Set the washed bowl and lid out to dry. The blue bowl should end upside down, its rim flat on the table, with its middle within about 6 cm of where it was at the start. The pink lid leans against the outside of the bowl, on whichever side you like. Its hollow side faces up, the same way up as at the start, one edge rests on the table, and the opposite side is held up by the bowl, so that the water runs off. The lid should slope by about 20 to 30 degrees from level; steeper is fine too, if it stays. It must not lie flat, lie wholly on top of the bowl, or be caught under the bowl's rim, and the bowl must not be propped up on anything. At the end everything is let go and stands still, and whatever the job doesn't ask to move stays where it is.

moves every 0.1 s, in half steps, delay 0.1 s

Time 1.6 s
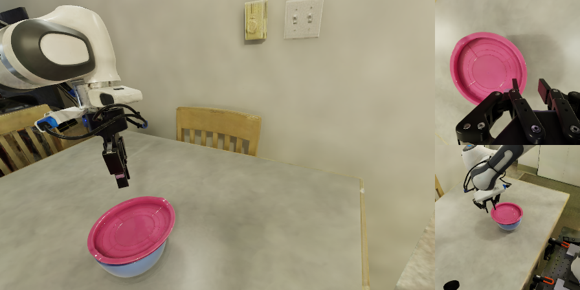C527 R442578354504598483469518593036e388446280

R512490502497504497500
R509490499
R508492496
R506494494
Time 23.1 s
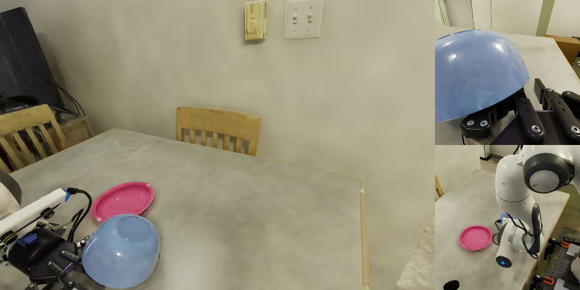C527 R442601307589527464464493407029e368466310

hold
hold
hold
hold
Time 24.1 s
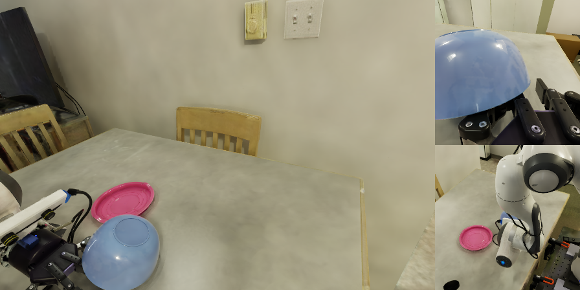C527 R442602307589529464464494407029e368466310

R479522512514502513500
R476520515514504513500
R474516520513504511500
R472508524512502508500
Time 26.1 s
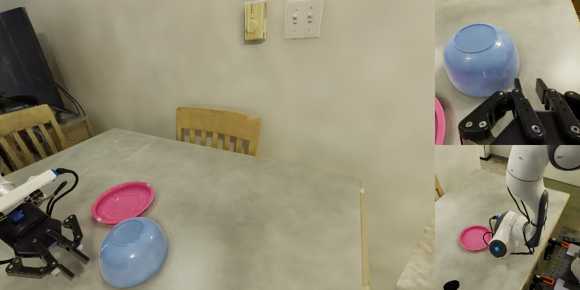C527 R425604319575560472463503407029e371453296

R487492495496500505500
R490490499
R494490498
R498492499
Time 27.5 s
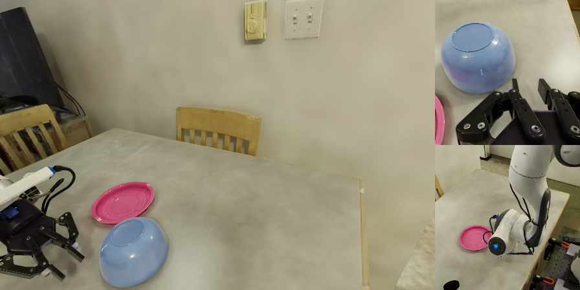C527 R422602319571564470460502408036e371450292

R458452621556538541500
R454454643564542546500
R449470652569546550500
R446486653569548550500
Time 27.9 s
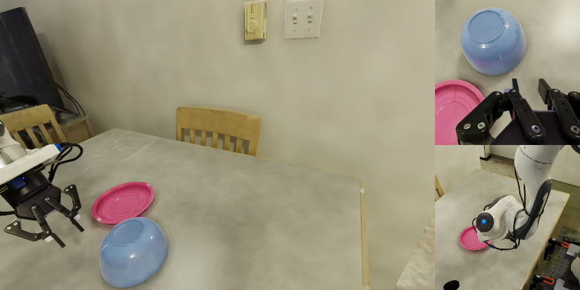C527 R414595338547586480438516423036e373445283

R447500647566546547500
R449508641561544545500
R461512611547534535500
R472516586534526525500
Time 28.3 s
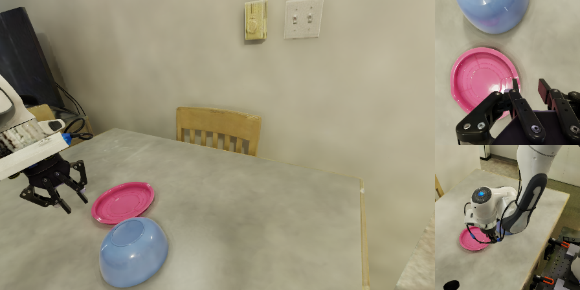C527 R407593355525597500420521444036e375444280

R486520552518514515500
R493522533508508507500
R497520522503504503500
R500518519
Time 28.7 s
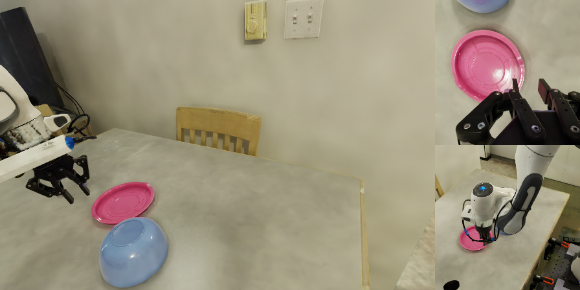C527 R404593362518598508414519453036e376445282

R500518517
R501518515
R500518513
R500514511
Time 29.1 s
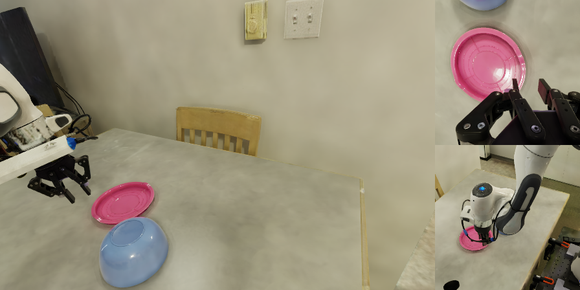C527 R404594363517598509414519453036e377446283

R500508506
hold
hold
R499496497
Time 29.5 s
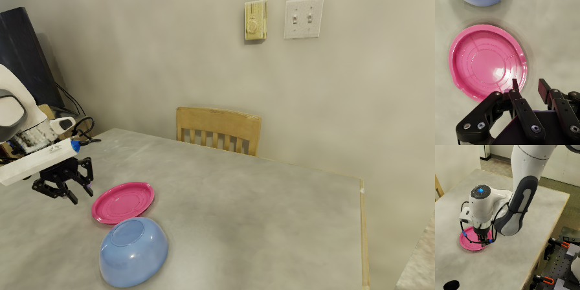C527 R404596364517598509414519454036e377447285

R499496497
R499496497
R499496497
R499496497
R499496497
R499496497
R499496497
R501506496
R503518497
R508544496
R514570496
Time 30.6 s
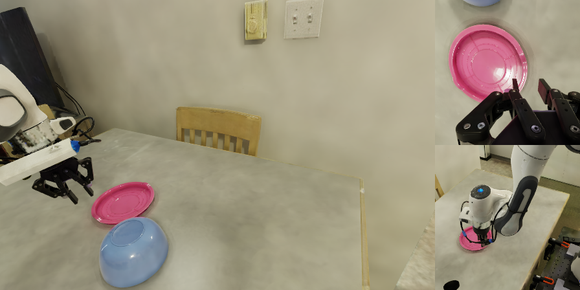C527 R404596365517598509413519454036e378448286

R516578497
R515578499
R514566507
R512554513
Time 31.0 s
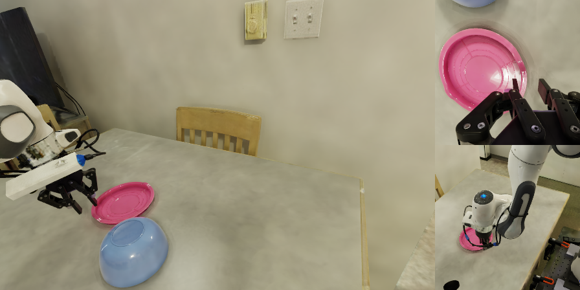C527 R406604363516598509413518455036e379451291

R512538515
R511526512
R509518510
R508512507
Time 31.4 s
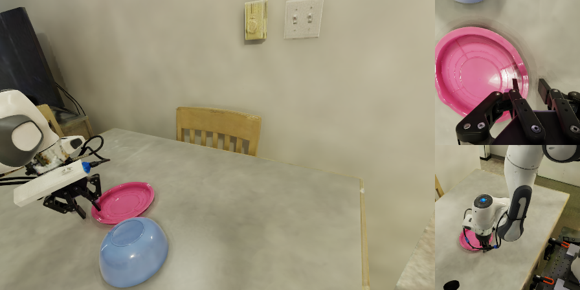C527 R406608364516598509413518455036e380454295

R509512505
R507510505
R503510503500498500464
R501506503500498500464
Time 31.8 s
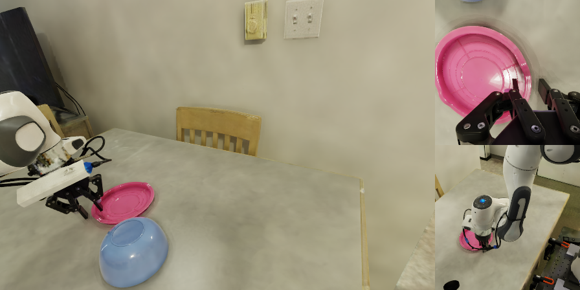C527 R407609364517598509413519454035e380454296

R500502500500500500466
R500500500500500500476
R500496500500500500485
R500496500500500500488
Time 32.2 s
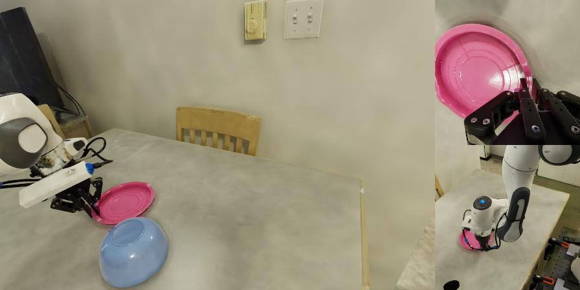C527 R407610365517598509413519454012e380455297

R500496500500500500489
R501496498500500500489
R501498498
R499498497
R499498497
R499498497
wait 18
R503486499494500500490
R505474498487500500490
R515438488466500499490
R524406485450500497490
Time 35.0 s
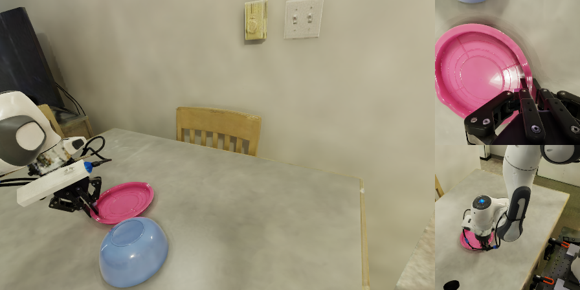C527 R407608363518598506413518454012e380454295

R561392472439498500490
R590394460434496500490
R601430453446498504490
R601468453456498506490
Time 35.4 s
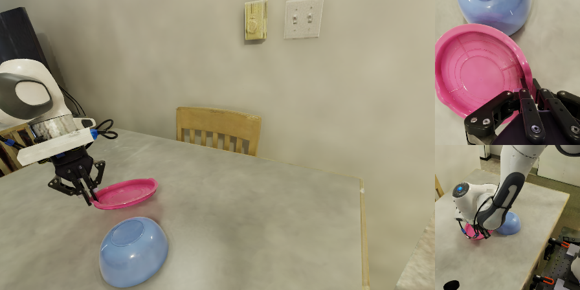C527 R416593358522595478413509451012e379450289

R570506463470498508490
R543528473480498510490
R520540486487498508490
R507544492489496507490
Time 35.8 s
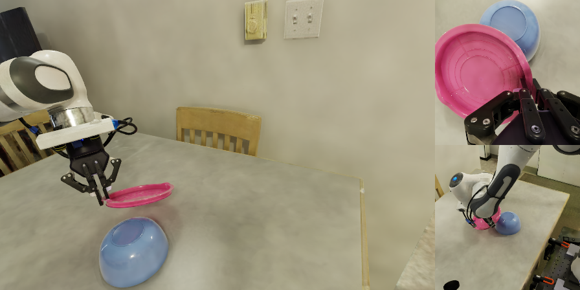C527 R428590351522591465413502451012e382450289

R503540497491496507490
R504538499494496506490
R505530504496496505490
R506524506498496506490
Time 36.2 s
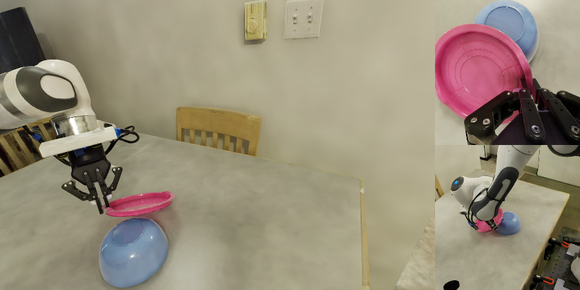C527 R428593348521590462413500451012e383452291

R507520511498496506490
R507518511499496504490
R506518513501496504490
R506518513500496506490
R506516513501496504490
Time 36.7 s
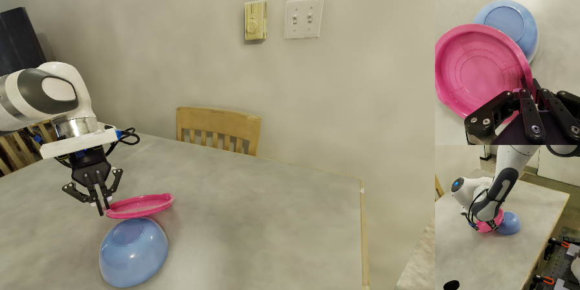C527 R428594348521590462413499451012e384452292

R504514512
R499510508
R495504507
R495500502
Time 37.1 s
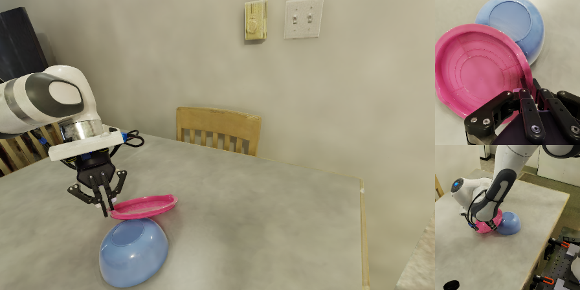C527 R429596349520590462414498449012e385454294

R496496501
R496496499
R497496497
R497496497
R497496497
R497496497
R497496497
R497496497
R497496497
R497496497500500500519
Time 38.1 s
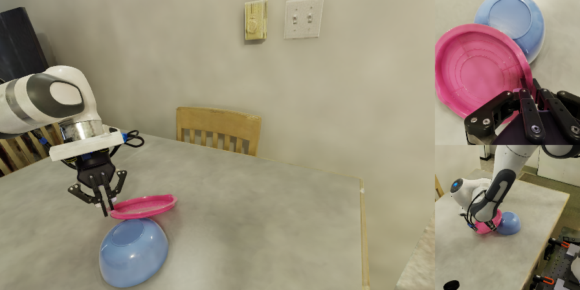C527 R429597350520591462414498449012e385454294

R499496496500500500519
R498496495500500500519
R498498495497500501511
R498500493
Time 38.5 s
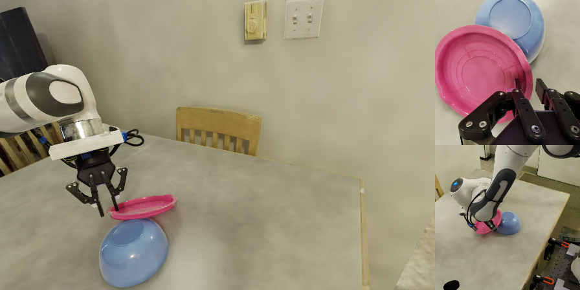C527 R429596350520591463414498449030e385454294

R498500495
R499500496
hold
hold
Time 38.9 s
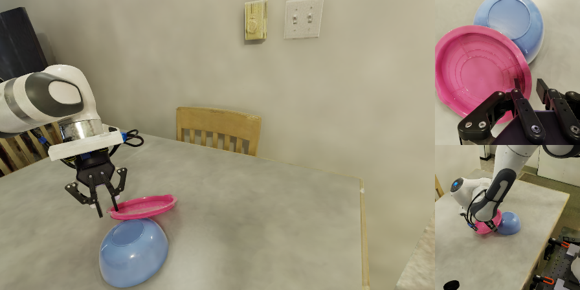C527 R428596350520591463414498449031e385454293

hold
hold
hold
R498490506
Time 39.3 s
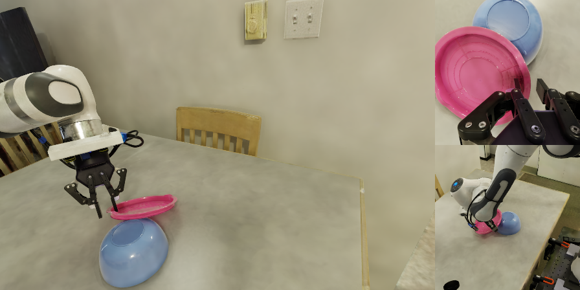C527 R428596349519590462414497449031e385454293

R496480511
R493454521501500498540
R490434528503500499540
R490404528503500499540
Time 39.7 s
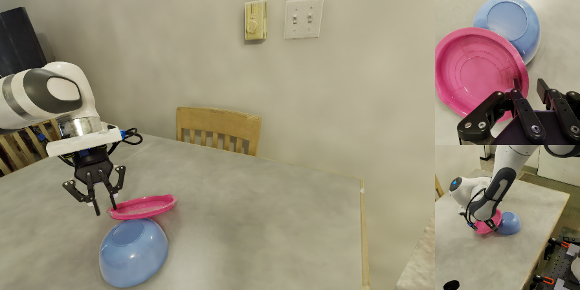C527 R428593350519590461414497449037e384453292

R491382526501500498540
R493374521501500498538
R494374517501500498529
R493404513500500500520
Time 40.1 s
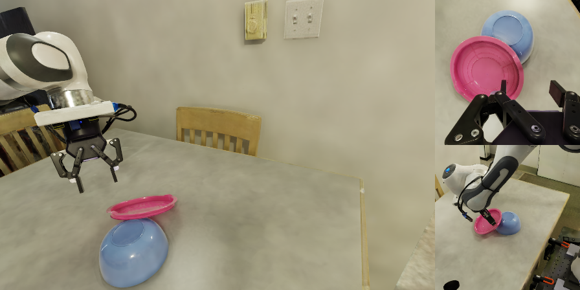C527 R426575353519590462414497450077e381448285

R494430511500500500511
R497466509
R497488508
R499502508
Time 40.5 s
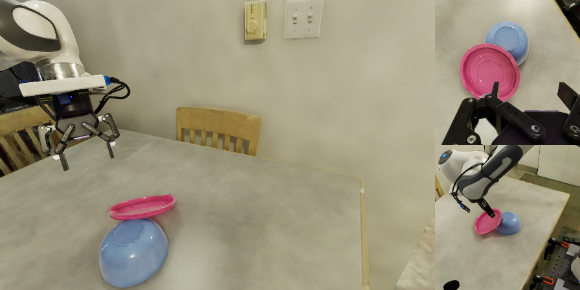C527 R426566353519591462414497450088e379445281

R499504508
R499504510
R499504510
R499504508
R501504509
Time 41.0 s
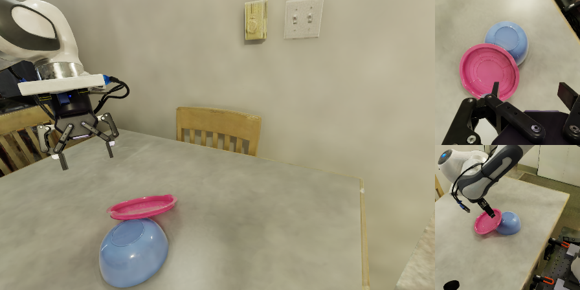C527 R425566354519590462414497449088e379445281

R504504506
R507504505
R505504504
R504502501
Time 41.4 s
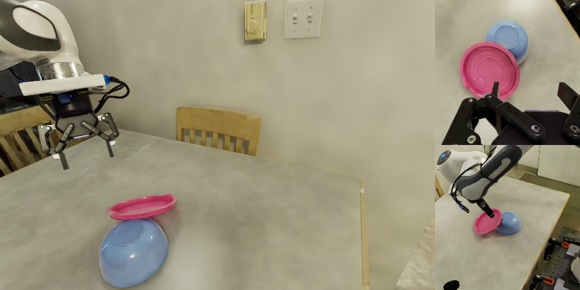C527 R426566354519590462414497449088e379445281

hold
hold
hold
hold
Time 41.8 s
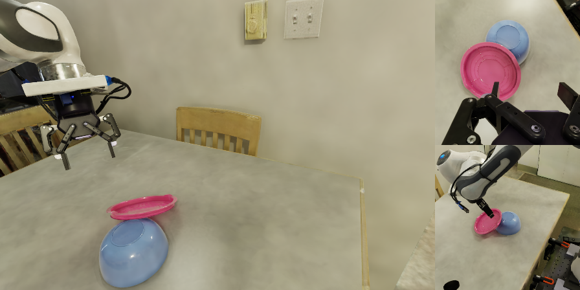C527 R426566355519590462414497450088e379446282

hold
hold
hold
hold
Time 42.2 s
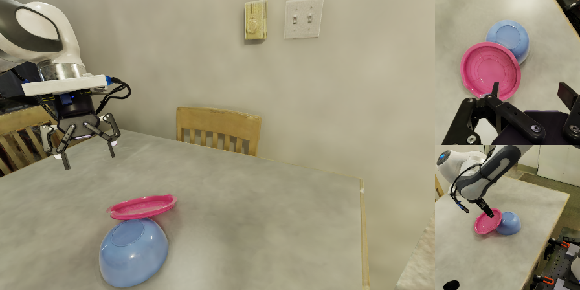C527 R426566355519590462414497450088e379446282

hold
hold
hold
hold
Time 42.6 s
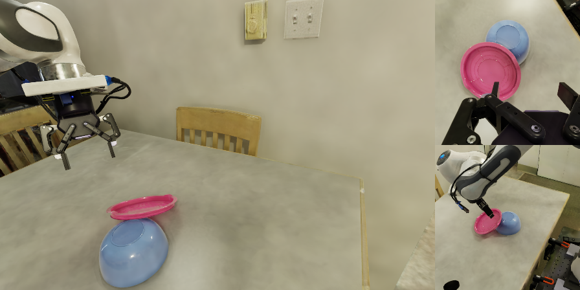C527 R426566355519590462414497450088e379446282

hold
hold
hold
hold
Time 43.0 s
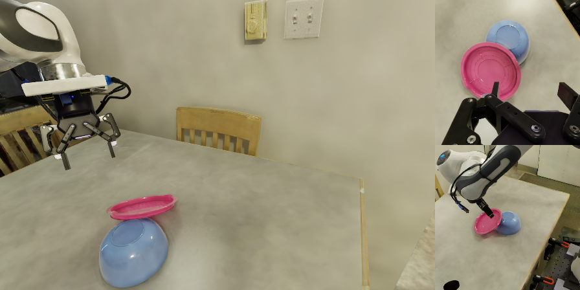C527 R426566355519590462414497450088e379446282

done
